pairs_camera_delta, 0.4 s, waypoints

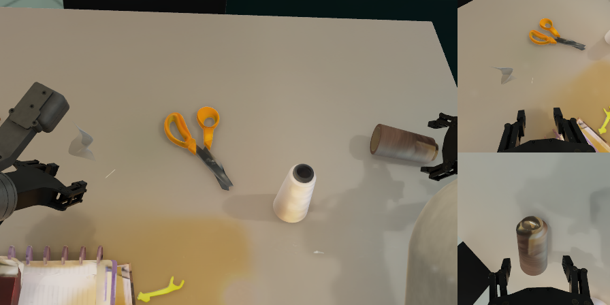R 343 -9 1022, -37 5 93, -21 97 -13, 71. L -219 36 809, 29 -8 95, 86 47 -22, 41. Camera 854, 11 -57 -81

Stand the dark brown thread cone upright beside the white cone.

R: position x=-17 y=-1 z=+46 rotation rx=-14.1 ry=-3.5 rz=-1.5 grip=+1 | L: position x=+0 y=+0 z=+0 grip=+1
